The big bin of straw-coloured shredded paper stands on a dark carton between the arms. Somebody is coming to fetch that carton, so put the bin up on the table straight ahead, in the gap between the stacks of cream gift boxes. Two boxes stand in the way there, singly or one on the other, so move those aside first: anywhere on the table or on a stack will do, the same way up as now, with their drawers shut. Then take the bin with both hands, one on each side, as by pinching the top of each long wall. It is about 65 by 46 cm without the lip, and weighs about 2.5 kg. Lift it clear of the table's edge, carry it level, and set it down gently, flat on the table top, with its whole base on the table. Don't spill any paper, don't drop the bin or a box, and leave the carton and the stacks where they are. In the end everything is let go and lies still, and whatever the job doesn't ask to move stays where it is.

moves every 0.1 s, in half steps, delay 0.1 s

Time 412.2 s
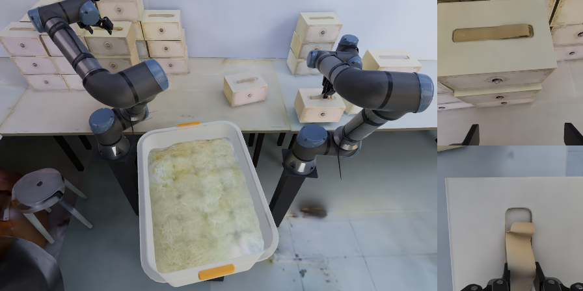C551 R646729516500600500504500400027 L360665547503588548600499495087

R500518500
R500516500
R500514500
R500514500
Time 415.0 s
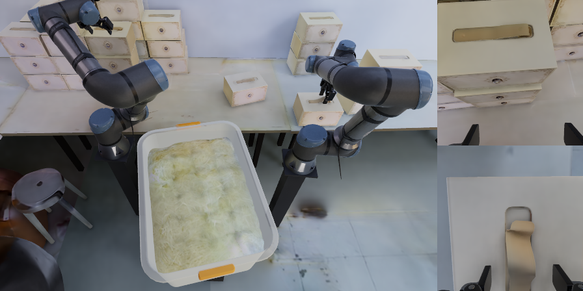C551 R646735516500600500504500400067 L360665547503588548600499495087

R500456502500500500520
R500454502500500500512
R500452500
R500452500
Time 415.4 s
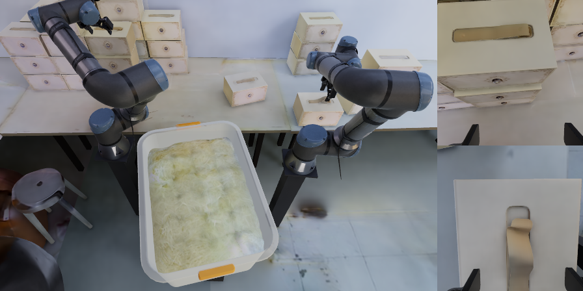C551 R646730516500600500504500400087 L360665547503588548600499495087

R500462500
R500474500
R500484500
R500490500
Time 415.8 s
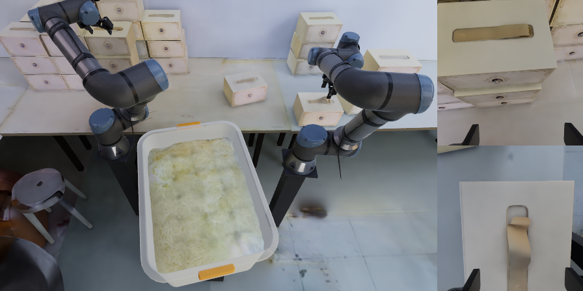C551 R646726516500600500504500400087 L360665547503588548600499495087

R500494500
R500496500
hold
hold
